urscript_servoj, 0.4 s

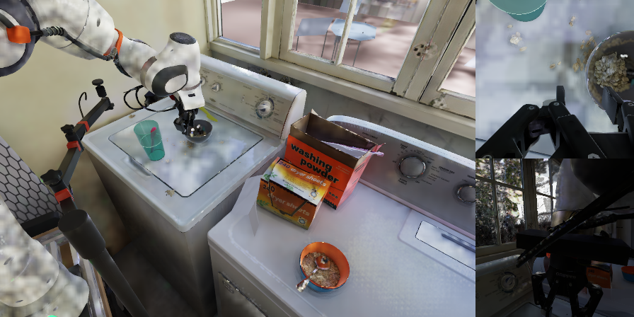R joints 16 11 10 -123 14 140 70, 521 291 132, 1 24 -97, 82 56 15, 40. Camera 235 -459 685, 41 62 -67, 83 -56 0
servoj([0.2736, 0.1887, 0.1816, -2.1394, 0.2471, 2.4392, 1.2244])
rq_move(133)

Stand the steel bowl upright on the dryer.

servoj([0.2795, 0.2169, 0.1826, -2.1077, 0.2280, 2.4654, 1.2560])
rq_move(135)
